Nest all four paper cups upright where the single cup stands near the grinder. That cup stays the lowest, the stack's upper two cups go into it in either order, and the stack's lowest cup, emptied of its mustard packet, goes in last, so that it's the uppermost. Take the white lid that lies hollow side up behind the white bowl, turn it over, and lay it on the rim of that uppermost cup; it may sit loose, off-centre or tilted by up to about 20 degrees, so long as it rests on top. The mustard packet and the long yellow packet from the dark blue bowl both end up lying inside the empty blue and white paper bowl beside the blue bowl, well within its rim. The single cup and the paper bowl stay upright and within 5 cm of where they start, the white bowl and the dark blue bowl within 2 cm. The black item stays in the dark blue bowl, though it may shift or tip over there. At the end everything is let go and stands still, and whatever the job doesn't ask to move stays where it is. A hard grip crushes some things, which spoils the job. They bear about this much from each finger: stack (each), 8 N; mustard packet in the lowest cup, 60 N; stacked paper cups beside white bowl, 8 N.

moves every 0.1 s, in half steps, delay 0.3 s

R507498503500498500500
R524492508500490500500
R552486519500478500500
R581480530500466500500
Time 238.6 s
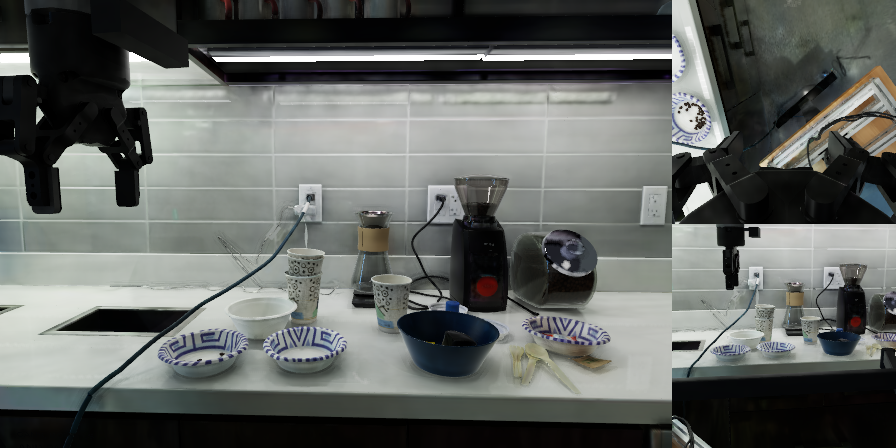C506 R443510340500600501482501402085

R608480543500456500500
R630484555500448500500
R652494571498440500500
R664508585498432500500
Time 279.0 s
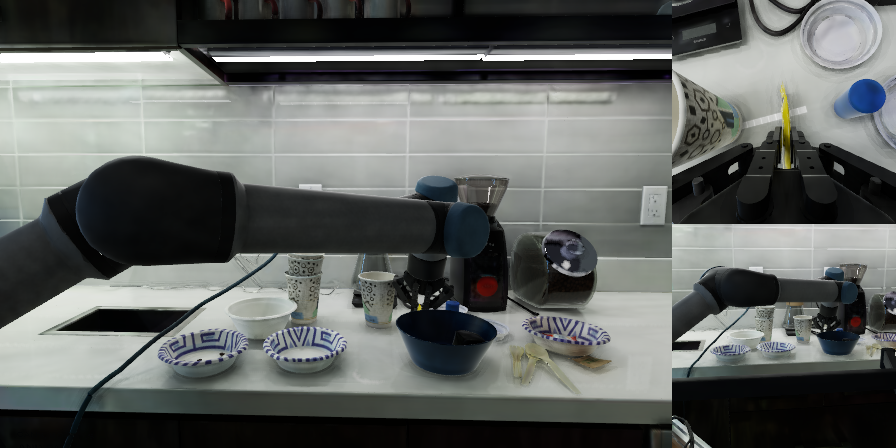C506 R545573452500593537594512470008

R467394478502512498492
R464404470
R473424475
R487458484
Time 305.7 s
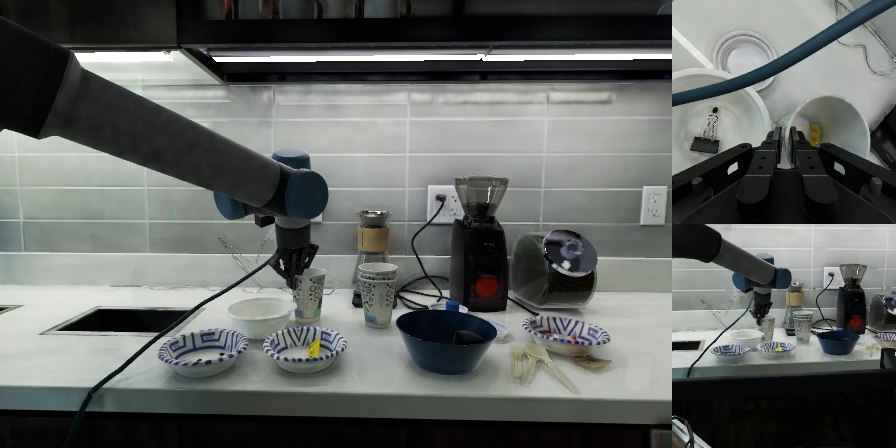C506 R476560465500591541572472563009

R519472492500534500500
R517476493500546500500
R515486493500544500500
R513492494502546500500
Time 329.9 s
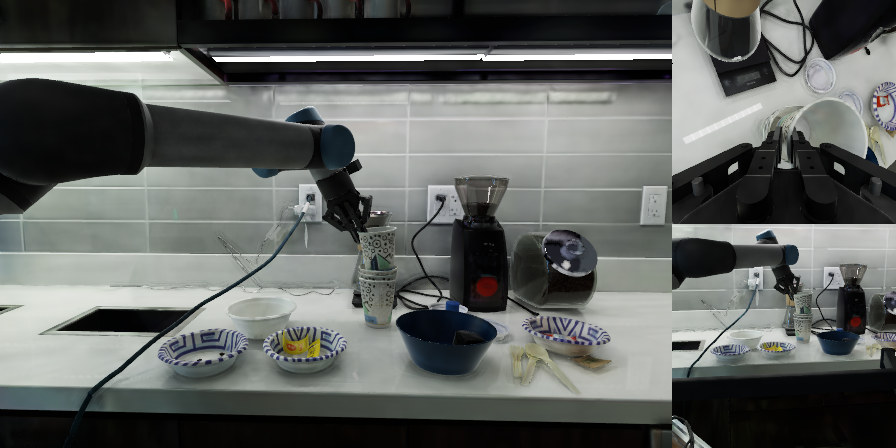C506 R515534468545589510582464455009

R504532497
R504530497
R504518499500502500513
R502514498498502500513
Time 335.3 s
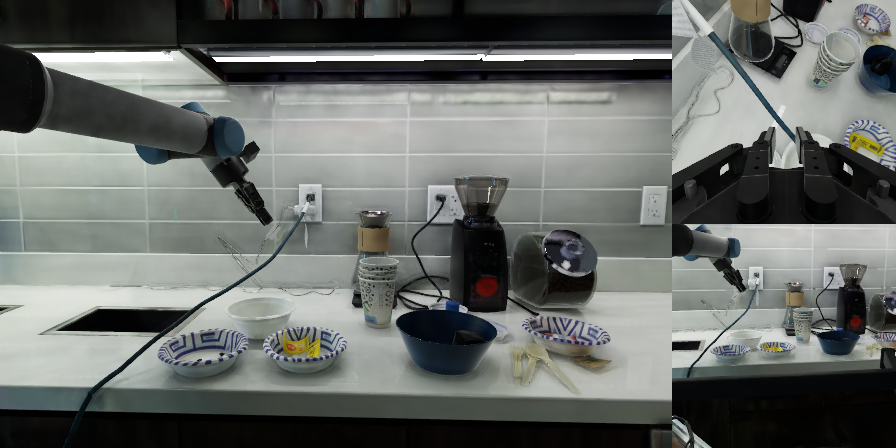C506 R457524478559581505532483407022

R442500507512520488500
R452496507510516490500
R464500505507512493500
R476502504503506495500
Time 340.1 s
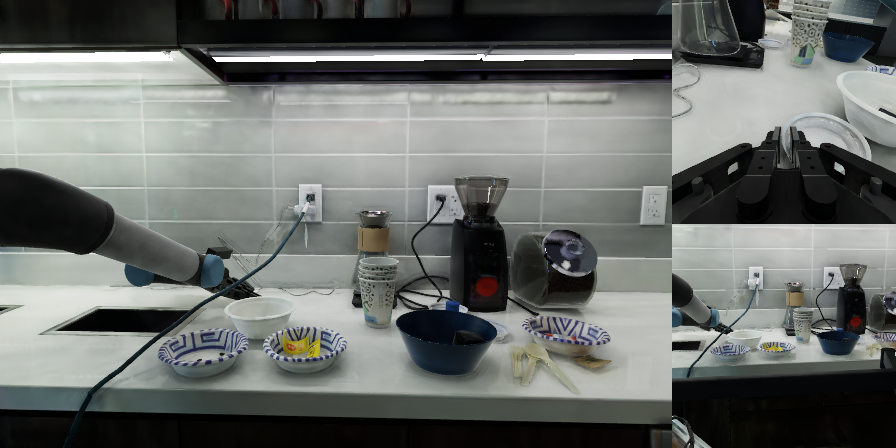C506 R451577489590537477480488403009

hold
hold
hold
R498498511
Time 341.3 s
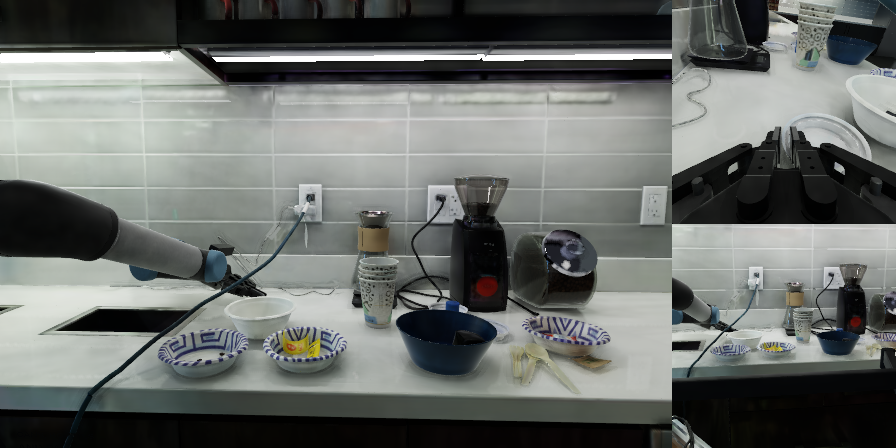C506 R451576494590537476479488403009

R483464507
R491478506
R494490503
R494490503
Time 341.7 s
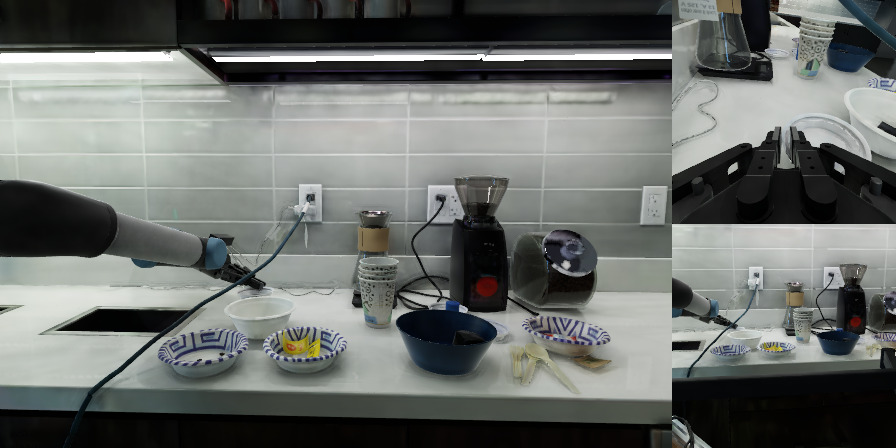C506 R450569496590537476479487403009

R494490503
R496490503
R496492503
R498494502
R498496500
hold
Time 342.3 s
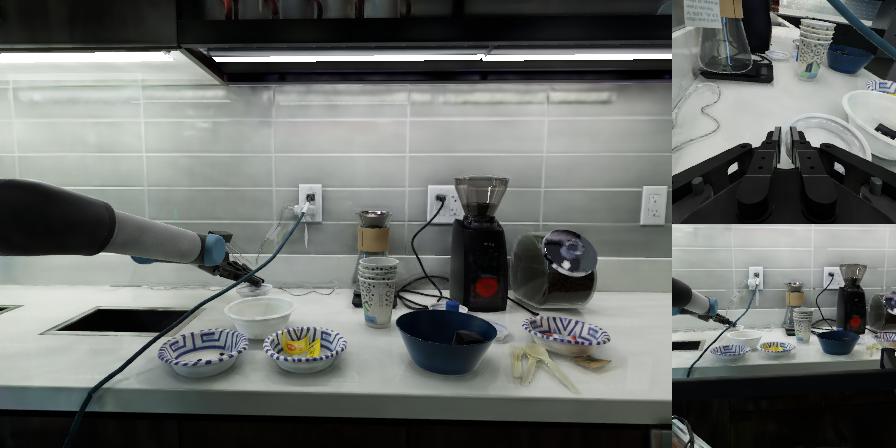C506 R449567497590537476479488403009

hold
hold
hold
R497500494485494505491
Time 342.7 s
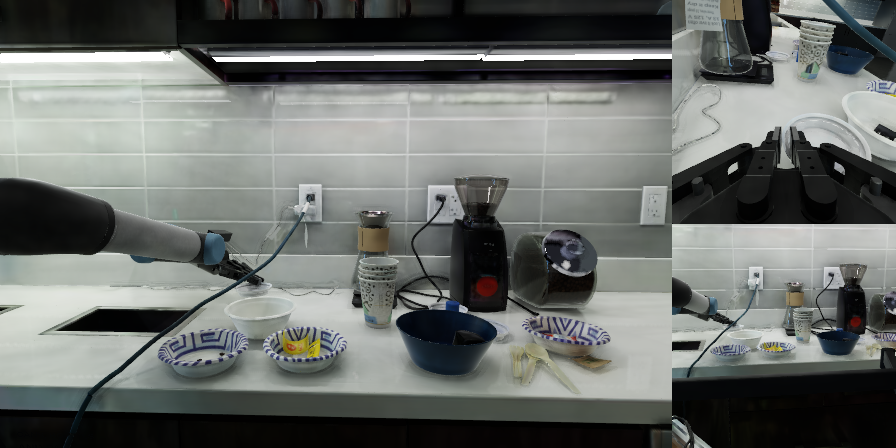C506 R449566497590537476479488403009

R494500489471488509491
R489500484461484511491
R489502484461484511491
R489502484461482511491
R491502483461482511491
R488502482461482511491
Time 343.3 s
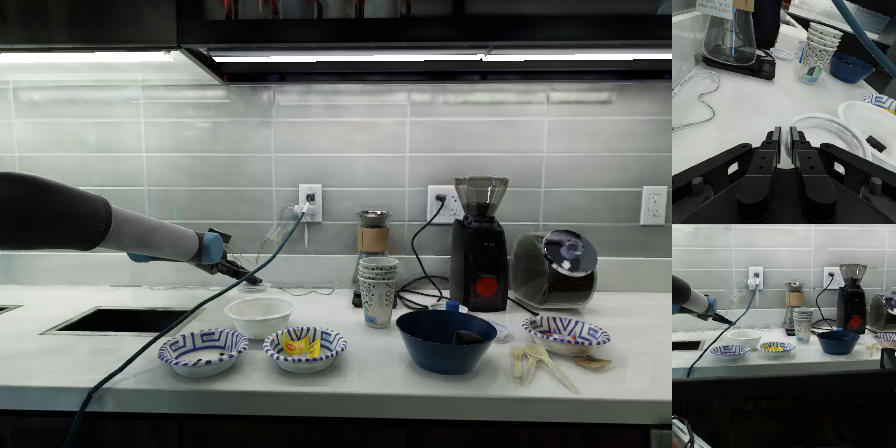C506 R448566495590538476487471405009

R488502482461484511491
R488502482461482511491
R491502483461482511491
R488502482461482511491
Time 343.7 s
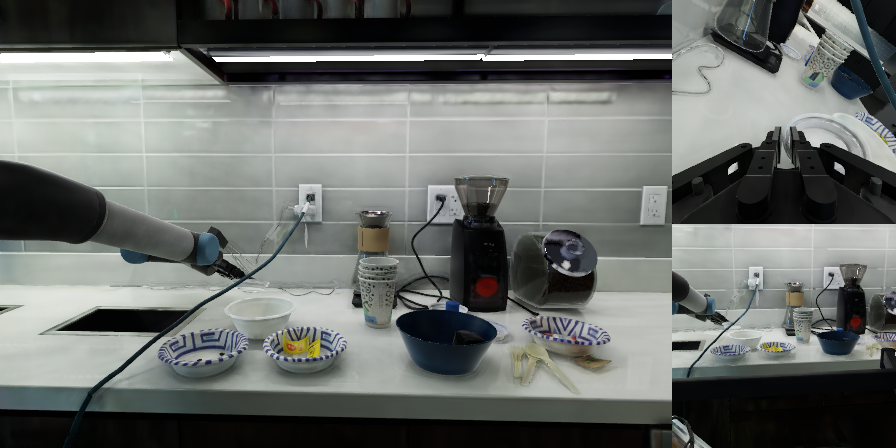C506 R446567492589538477500449414009

R488502482461484511491
R488502482461482511491
R491502483461482511491
R488502482461482511491
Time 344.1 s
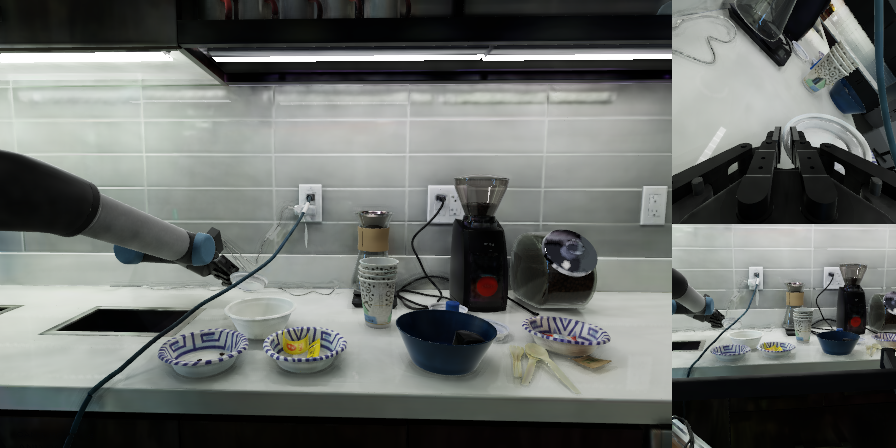C506 R444567489589539478513430430009

R488502482461484511491
R492502487436472518491
R497502494411460523491
R500502498389450529491
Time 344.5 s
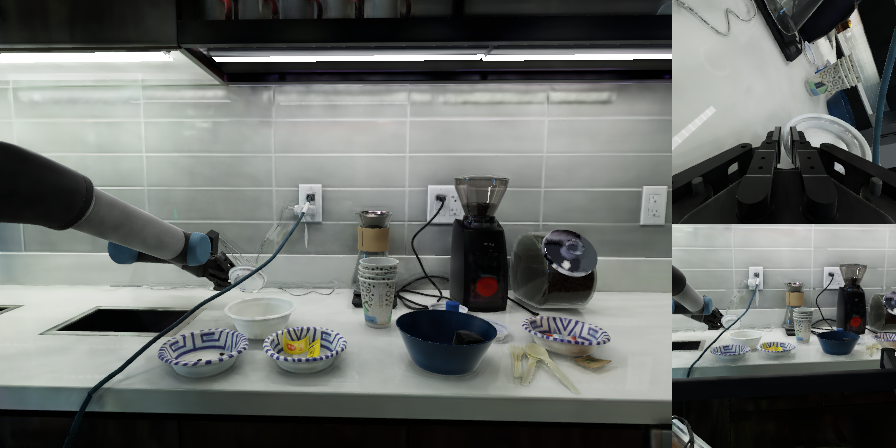C506 R442567486589540478525417450009

R500504498391450526491
R500504498391450528491
R502502498391450526491
R502500498391450526491
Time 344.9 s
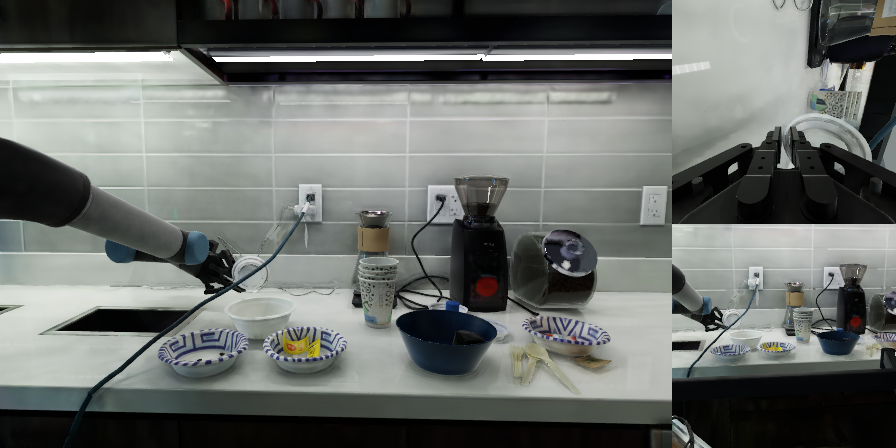C506 R442567485589541478541409497009

R502500500391450526491
R502502500393452526491
R502502500391452526491
R502516498430470517491
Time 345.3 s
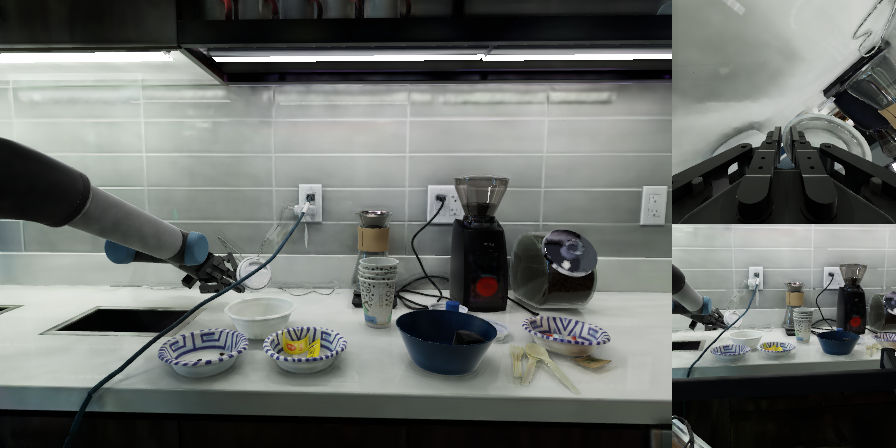C506 R441567485589541478544440567009

R502530498469486508491
R502540498
R502542500
R502540500
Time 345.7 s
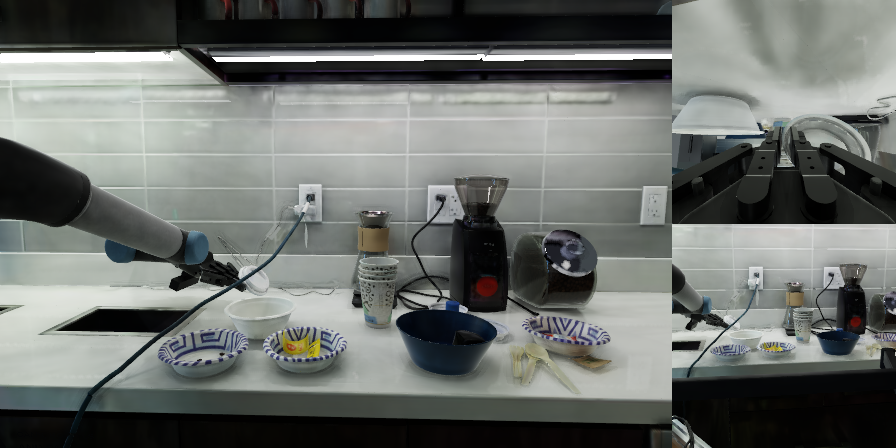C506 R441567485589541478524500597009

R502538498
R502528498498500500515
R502520498498500500515
R502514498498500500515
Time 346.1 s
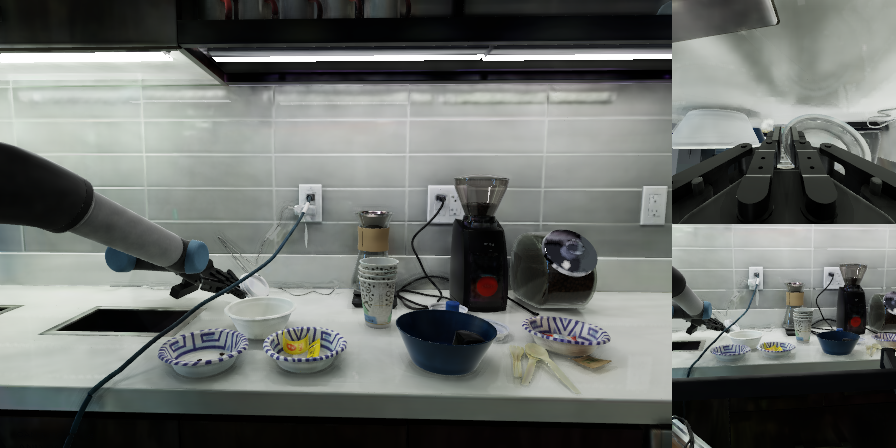C506 R441572486589541478524499597009

R502514498498500500507
R502514498
R502510498
R502504498
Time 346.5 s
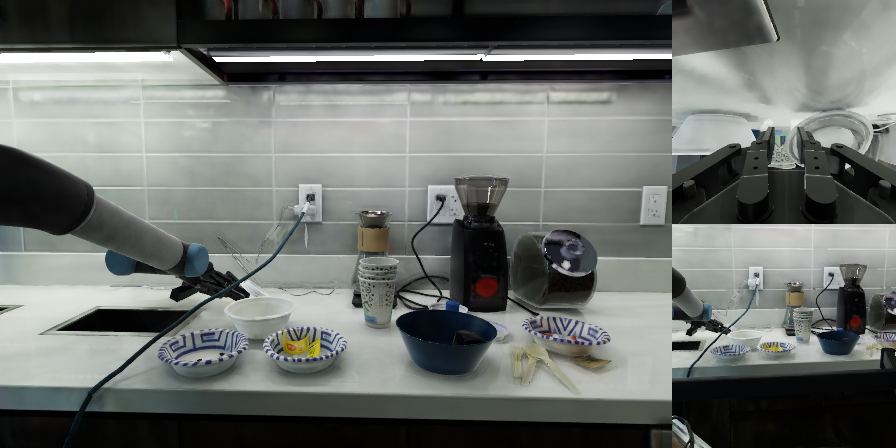C506 R441574486589541478524499597024

hold
hold
hold
hold
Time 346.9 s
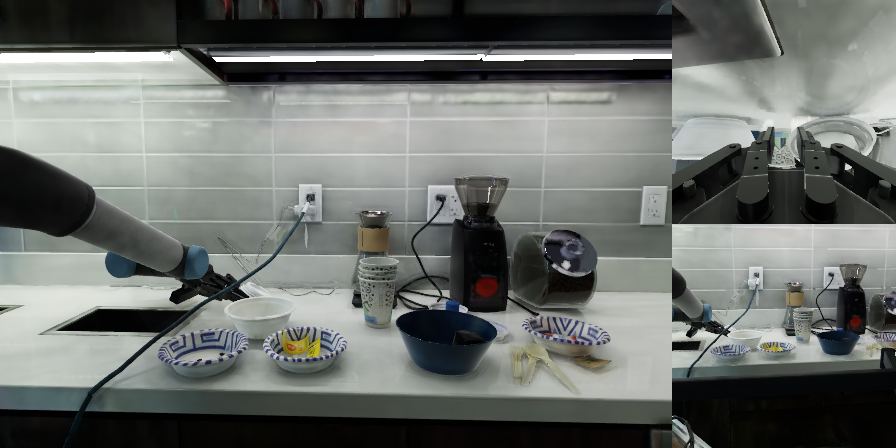C506 R441575485589541478524500597024

R488502502503496514500
R477504506505492526500
R473502507507492527500
R475498507507492527500
R472496505507490529500
R475492507505490528500
R475492507505492528500
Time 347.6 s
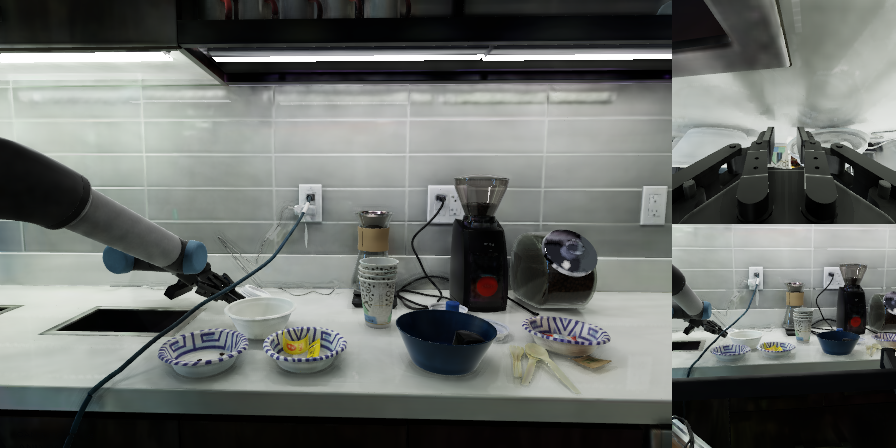C506 R438577486584551482520501598024

R473492507506492529500
R477490506507492527500
R475490507505490528500
R473492507506490529500
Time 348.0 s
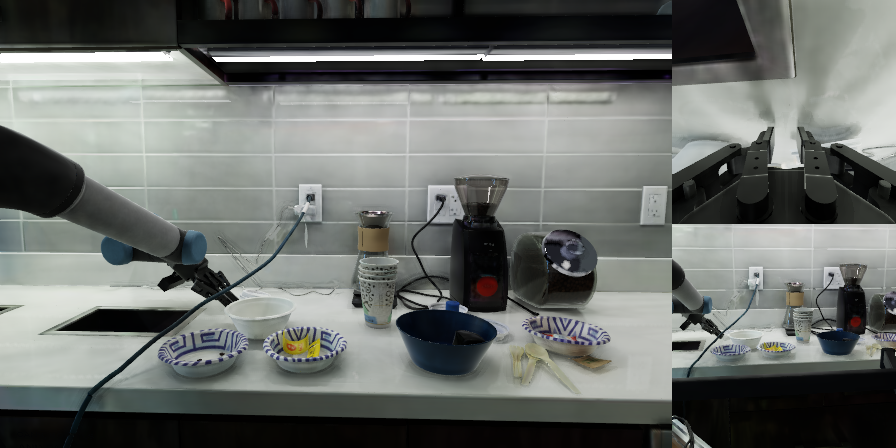C506 R433578487573567488514501599024

R475492507503492528500
R490466510503496514500
R503440516
R523422526502500500540
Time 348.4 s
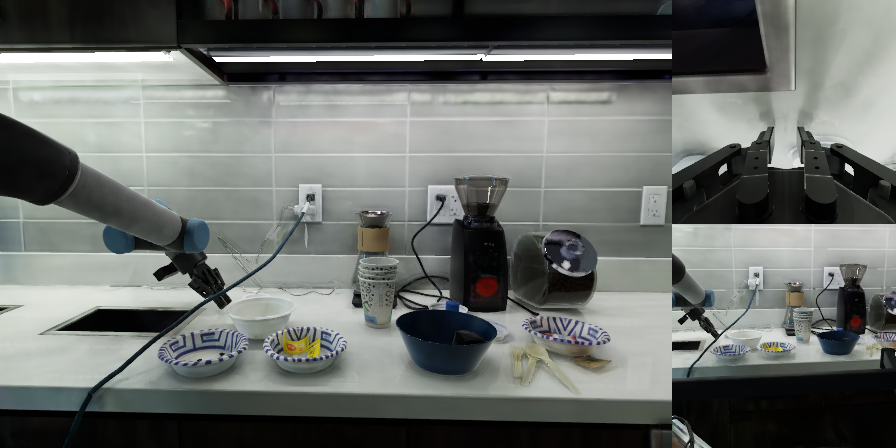C506 R428579488560580494508501600024

R537422534502500500540
R531446525502500500540
R514472510502500500540
R502494500500500500537
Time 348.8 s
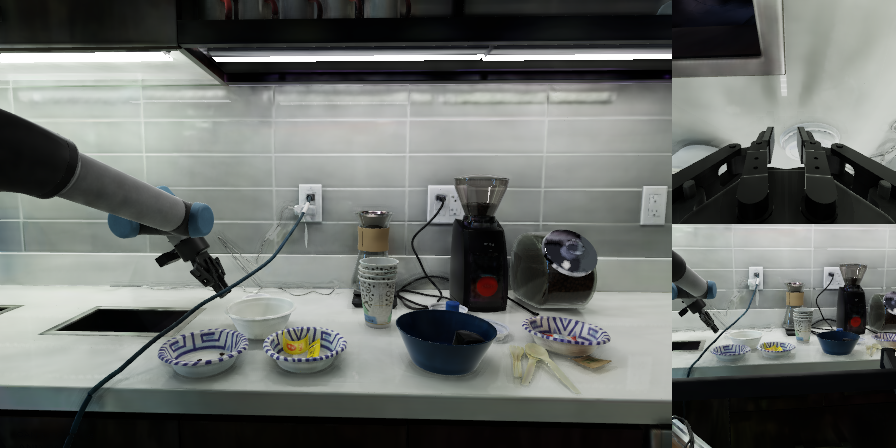C506 R429570491557582495507501600030

R500492500500500500525
R500492502500500500513
R500492500
R500492502
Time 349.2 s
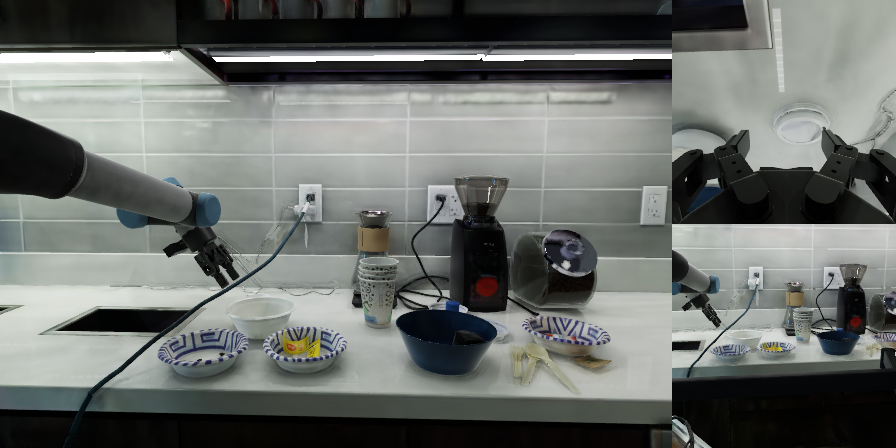C506 R432566493557582495507501600078

R500494500
hold
hold
hold
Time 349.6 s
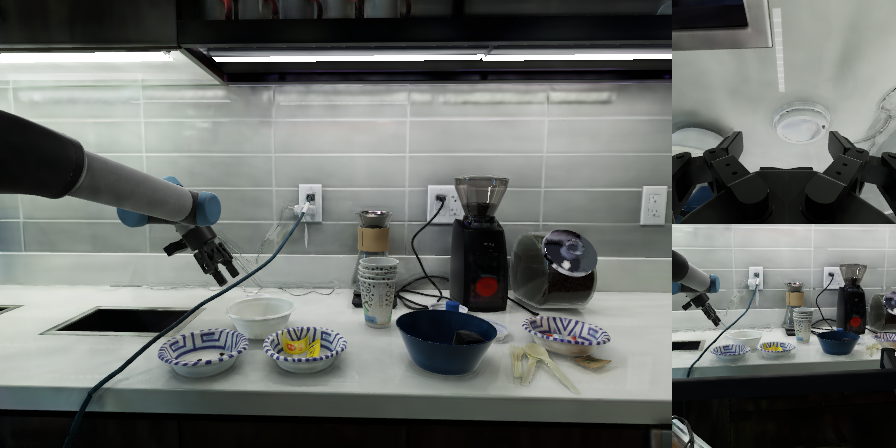C506 R432566494557582495507501600085

R511504504
R520510507
R528516509
R524518508
R526518507
R526520509
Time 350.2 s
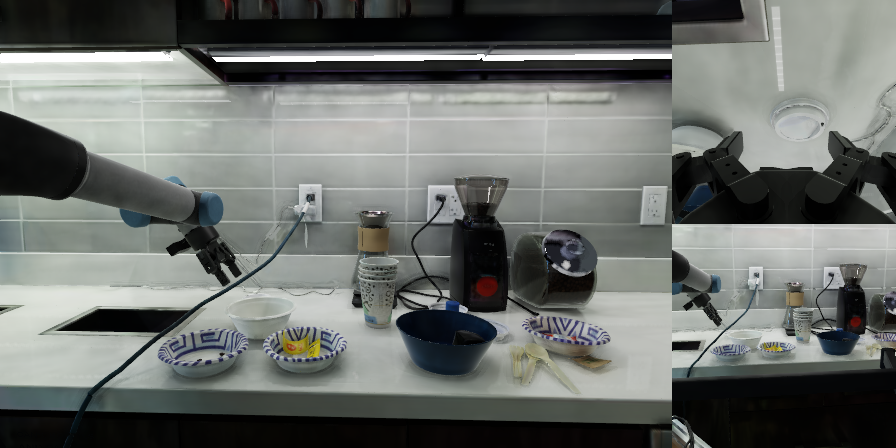C506 R434566494557582496507500600085

R528522511
R526522509
R526522509
R528522509
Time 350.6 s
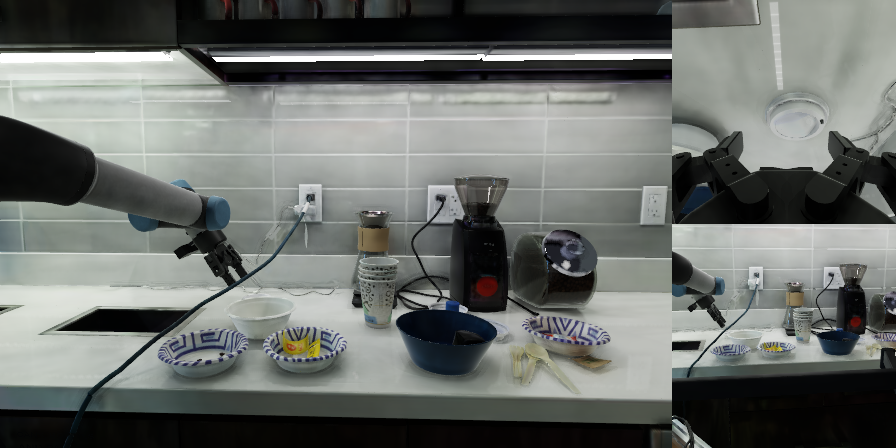C506 R439568495557582496507500600085

R528524511
R526522509
R524526508
R521530506
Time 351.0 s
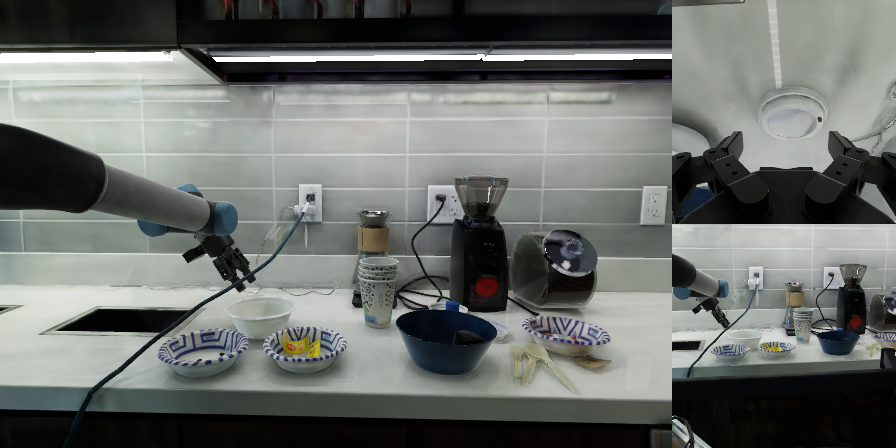C506 R443570497557582496507500600085

R519530505
R515532503
R511534502
R506528501
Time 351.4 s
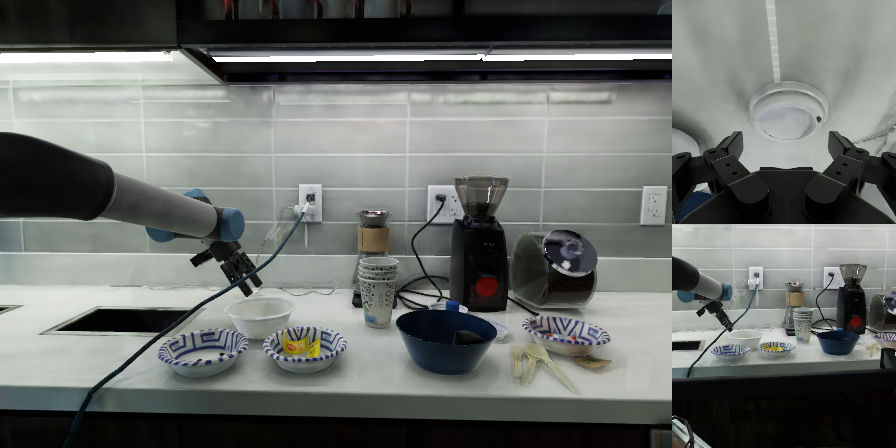C506 R447574498557582496507500600085

R502520502
R502512500
R502512500
R500510500
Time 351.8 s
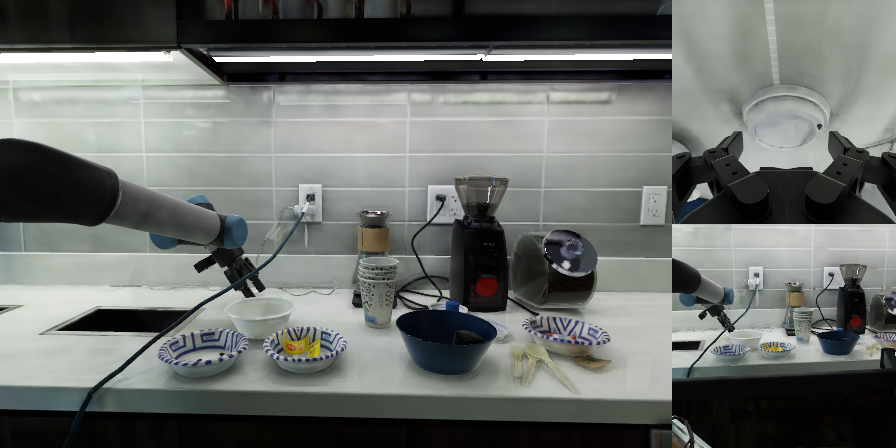C506 R449577498557582496507500600085

R500510500500500500460
R500508500500500500460
R500504500500500500460
R500504498500500500460
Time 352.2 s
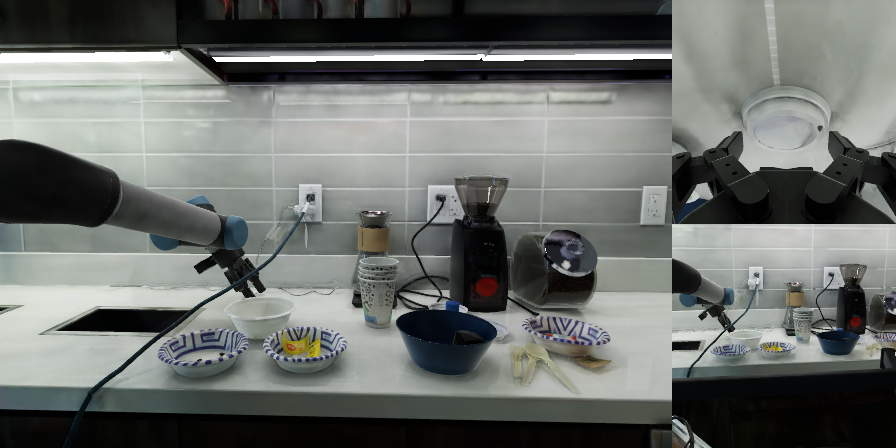C506 R449578498557582496507500600085

R500504498500500500460
R500504500500500500460
hold
hold
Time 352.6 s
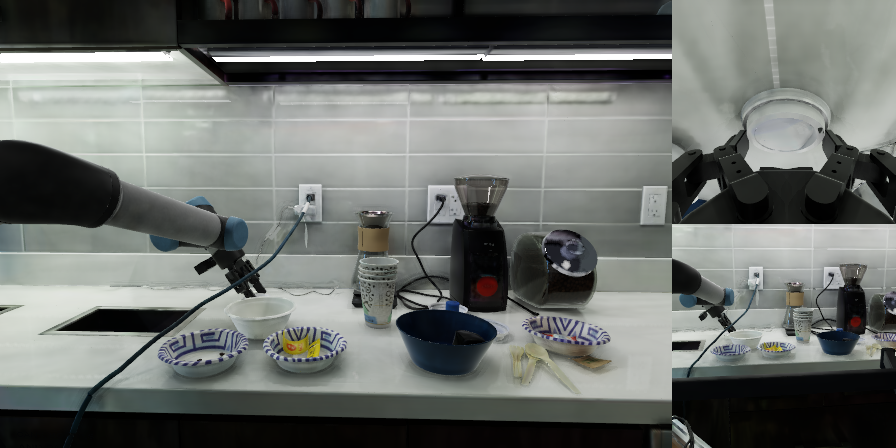C506 R449579498557582496507500600073

R500504498
R500504498
R497478496
R497452496
R487416484
R479396475
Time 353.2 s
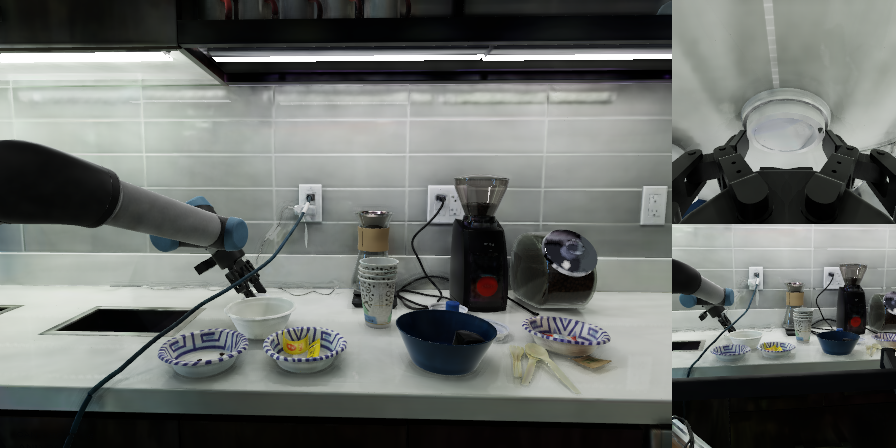C506 R449578498557582496507500600073

R466384462
R462384458
R465384454
R473382452502498500490
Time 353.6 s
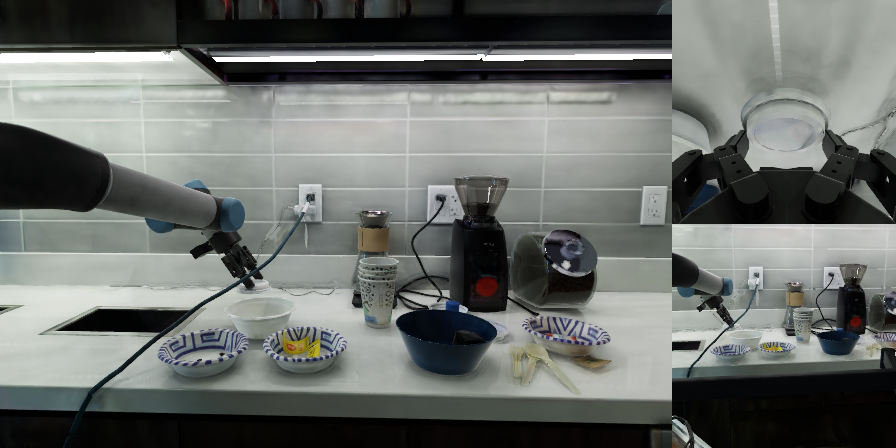C506 R448568496557582495507501600073

R495384450500494500490
R510388447500492500490
R539394448500490498490
R556400449502488500490
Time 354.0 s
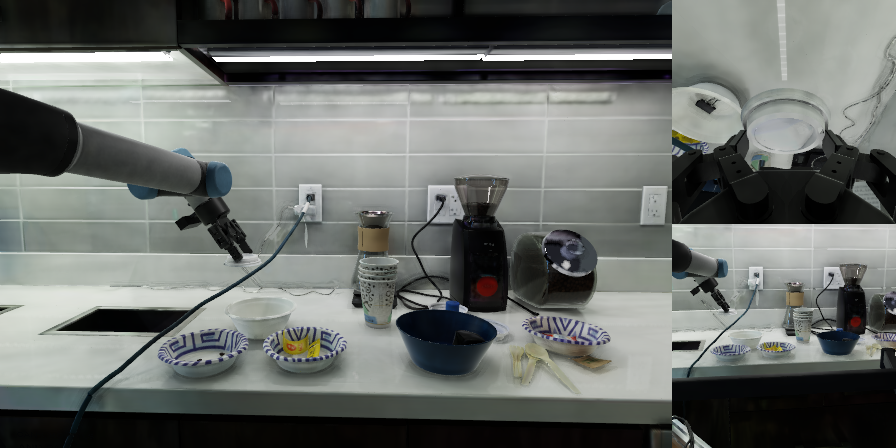C506 R442546487557582496507500600073

R566408451502486500490
R567412453502486500490
R554428461502490498490
R543440470502492498490
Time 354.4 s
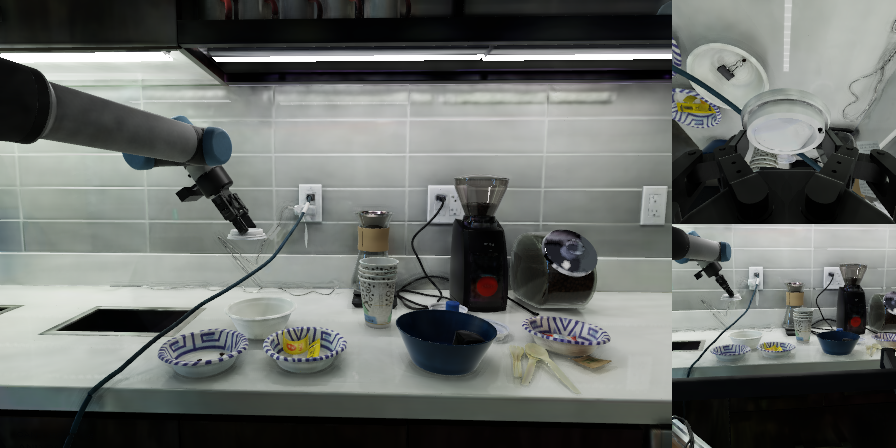C506 R449529478557582499500501600073

R521466482
R508480490
R499490496
R500490498
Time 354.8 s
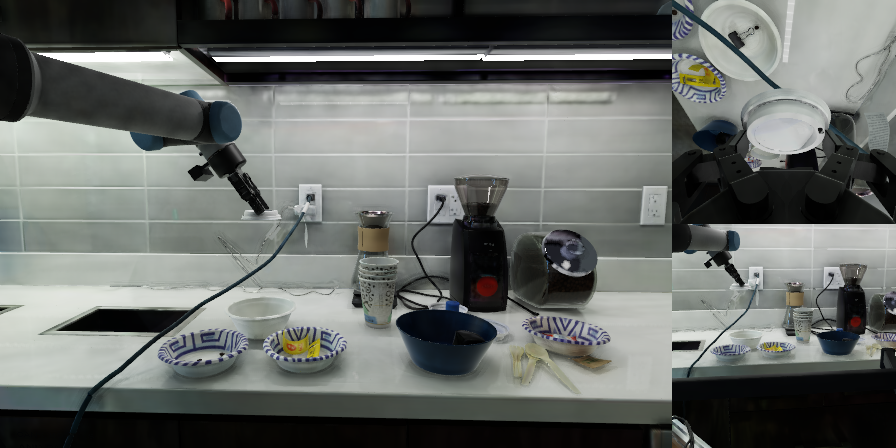C506 R458519473557582503494500600073

R500490498
R500490498
R500492498
R500496498
hold
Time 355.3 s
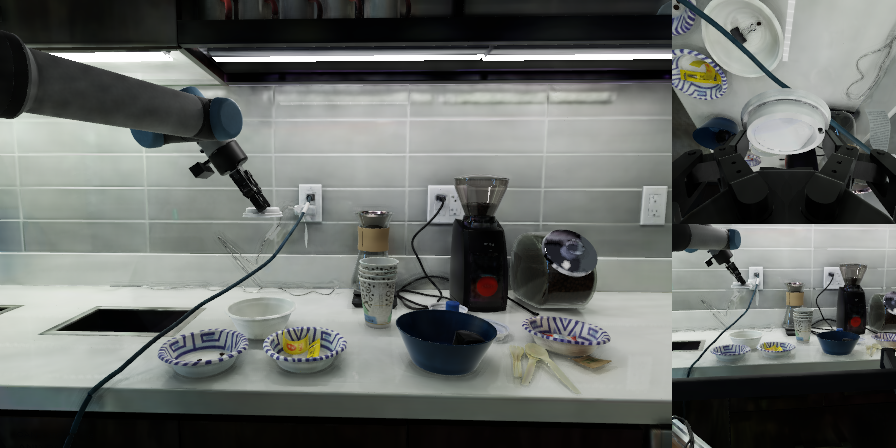C506 R459517472557582504493500600073

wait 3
R529508503
R604528503498496502490
R703554499499494504490
R781578480499490504490
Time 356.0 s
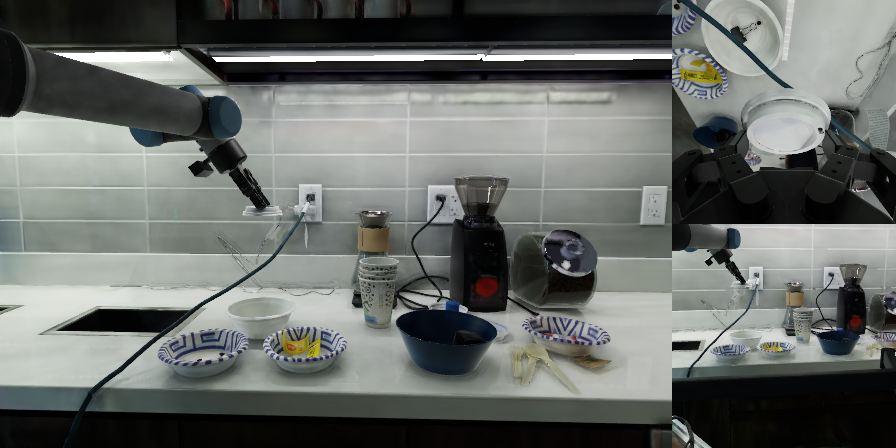C506 R459516471558582504493500600073

R698558481500494502490
R697560463500492500490
R683556456500492498490
R692558450500492498490
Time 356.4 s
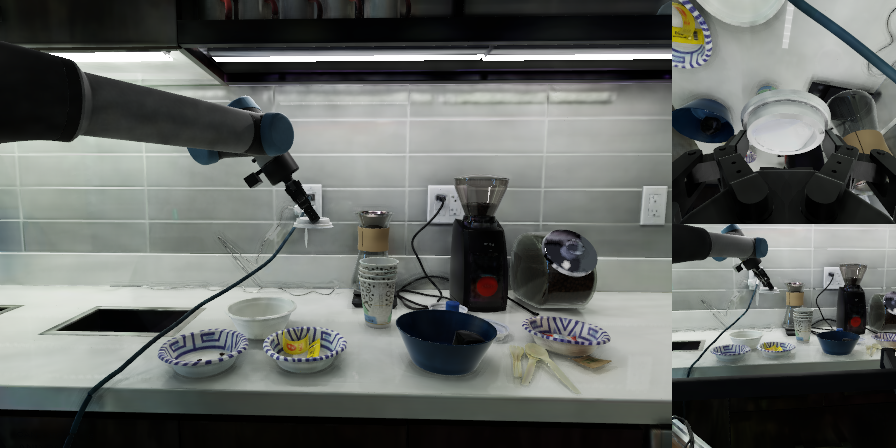C506 R494525470556583506489500599073

R591534475
R523516494
R500508502
R500508502
